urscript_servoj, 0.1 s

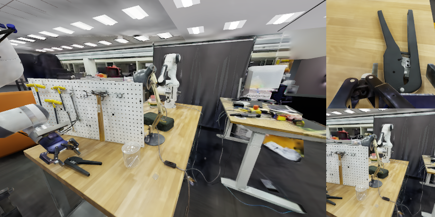R joints 38 48 9 -114 -54 112 -15, 397 200 24, 18 -78 -59, -97 -23 0, 73. Camera 244 -422 451, 83 46 -30, 49 -87 2
servoj([0.6549, 0.8441, 0.1564, -1.9822, -0.9480, 1.9575, -0.2533])
rq_move(43)

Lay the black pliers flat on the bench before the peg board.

servoj([0.6511, 0.7658, 0.1790, -2.0195, -0.9211, 1.9233, -0.2789])
rq_move(0)
